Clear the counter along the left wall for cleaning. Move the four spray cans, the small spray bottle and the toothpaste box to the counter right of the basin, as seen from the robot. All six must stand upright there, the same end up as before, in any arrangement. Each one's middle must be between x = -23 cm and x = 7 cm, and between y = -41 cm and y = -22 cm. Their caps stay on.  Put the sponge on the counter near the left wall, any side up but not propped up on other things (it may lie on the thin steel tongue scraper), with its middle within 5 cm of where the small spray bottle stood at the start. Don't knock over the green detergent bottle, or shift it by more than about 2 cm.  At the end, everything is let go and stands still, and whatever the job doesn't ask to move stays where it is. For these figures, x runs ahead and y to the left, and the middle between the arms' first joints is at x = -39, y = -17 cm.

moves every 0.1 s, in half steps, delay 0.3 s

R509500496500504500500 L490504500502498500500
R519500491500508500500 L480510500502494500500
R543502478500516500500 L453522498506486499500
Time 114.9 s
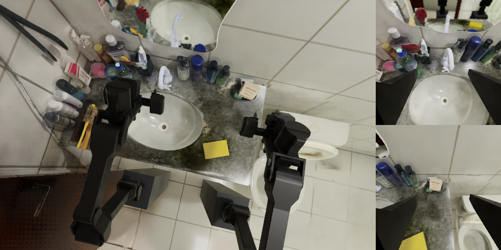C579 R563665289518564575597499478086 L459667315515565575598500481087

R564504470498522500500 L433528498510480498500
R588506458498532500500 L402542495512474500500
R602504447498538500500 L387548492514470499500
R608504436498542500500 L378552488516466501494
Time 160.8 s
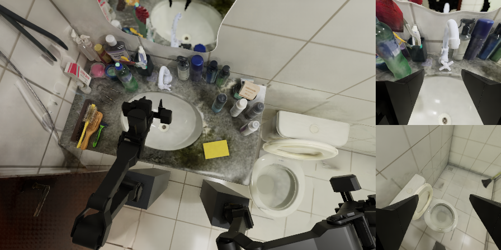C579 R627665223573566518525499403086 L463699317517546587598499481063

L362520515485458497495
L360528525485460497500
L359538531487462496500
L366540536487464496500
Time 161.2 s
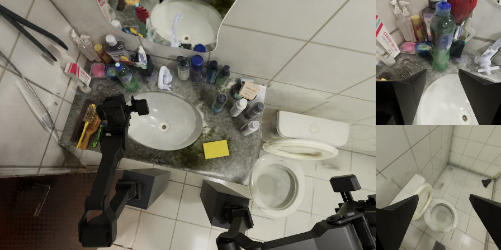C579 R627665223573566518525499403086 L434700318489556582599500513054

L373542537489468496500
L379538540491470496500
L402534532493476495500
L424526528495480495500
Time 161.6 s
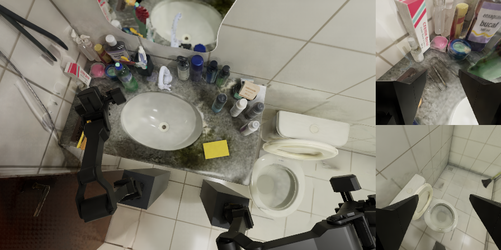C579 R627665223573566518525499403086 L403708325468565569591500542053

L450518517497488496500
L469514510498492498500
L487506504
L496502503
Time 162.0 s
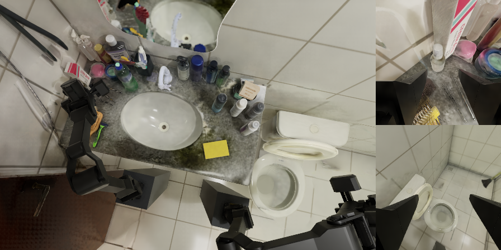C579 R627665223573566518525499403086 L385715331460569560583499556053

hold
hold
hold
L497508505
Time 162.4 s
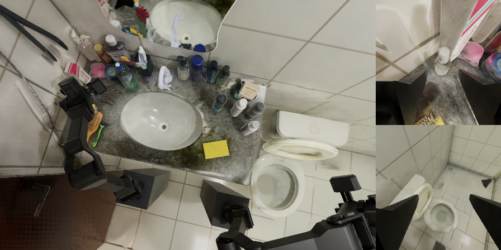C579 R627665223573566518525499403086 L382716332459570559582500558053

L496516511
L488528523498502500500
L483538531
L483534529
L486528523
L489518516
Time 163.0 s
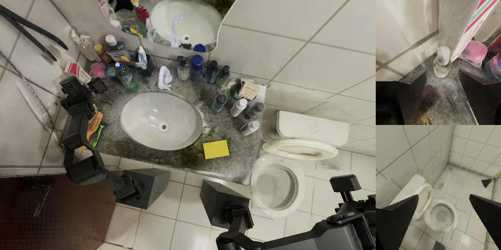C579 R627665223573566518525499403086 L381720335459570558582500558053

L490514512
L495508505500500500460
L500502502500500500460
L500500500500500500462
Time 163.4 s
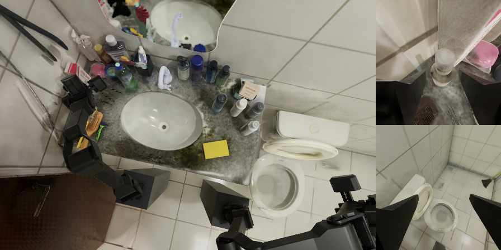C579 R627665223573566518525499403086 L378726339459571558582500558053

L500500502500500500470
L500500502500500500470
L500500500500500500470
L504490497
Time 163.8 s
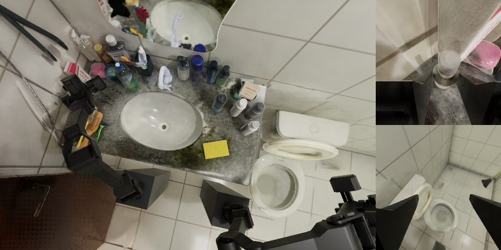C579 R627665223573566518525499403086 L377726340459570558582500558030

L504482491
L509462480
L513446473
L515442469
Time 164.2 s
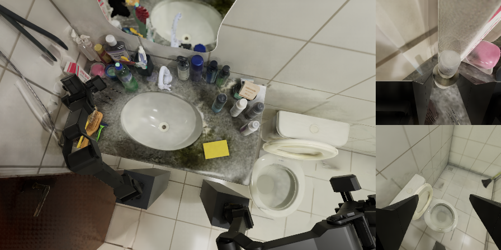C579 R627665223573566518525499403086 L378725339459571558582500558030

L515448469
L512464477
L505476485
L503490493
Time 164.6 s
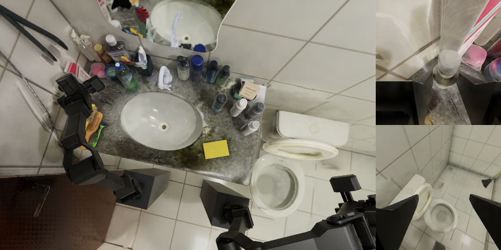C579 R627665223573566518525499403086 L380715334459570558582500558030

L502496498
hold
hold
L512498498500504500490
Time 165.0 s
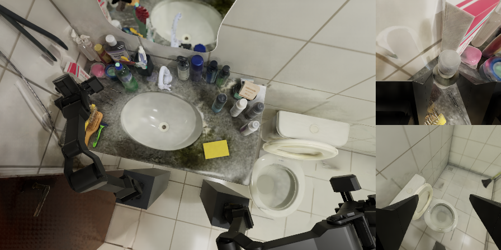C579 R627665223573566518525499403086 L381711332459570558582500558030

L524496496500510500490
L555494492500520500490
L579492488500528500490
L610492480500536500490
L629492473500542500490
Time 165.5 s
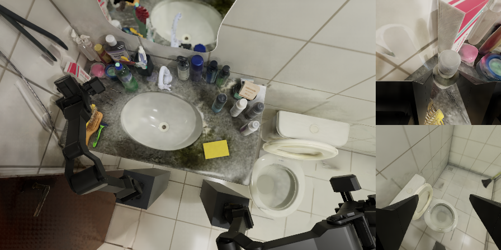C579 R627665223573566518525499403086 L385710331462571560584500554030

L640496465498542500490
L641498458500540500490
L640500456500538500490
L640502454500540500490
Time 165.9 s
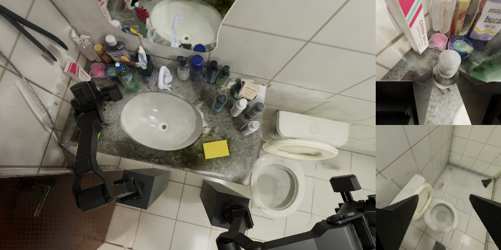C579 R627665223573566518525499403086 L404709328476570567594500534030

L641502458500542500490
L641504458500542500490
L641504460500542500490
L640506463500544500490
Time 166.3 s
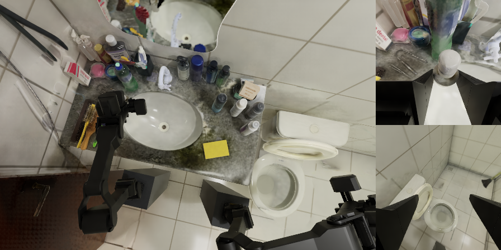C579 R627665223573566518525499403086 L436708318498571571600500503030

L637508461500544500490
L637506457500546500490
L633506448500546500490
L631506440500544500490
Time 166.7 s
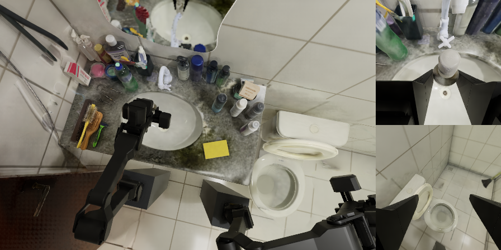C579 R627665223573566518525499403086 L465709310520571568596500472030

L631506436502542500490
L630506434502542500490
L631506438500540500490
L635506439500538500490
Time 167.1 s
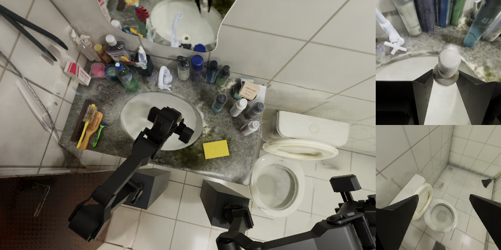C579 R627665223573566518525499403086 L491710298540571558582500443030

L638506441500534498490
L638508443500532498490
L636508445500532500490
L636506445502532500490
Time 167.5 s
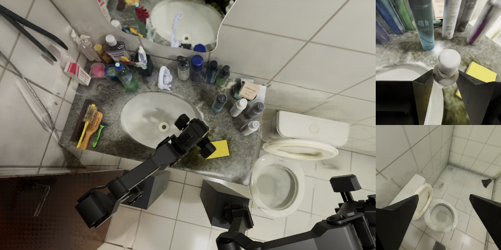C579 R627665223573566518525499403086 L518712285555571545563500423030

L619506452502528500490
L604508459500524500490
L577518474500516500490
L556532484500510500490
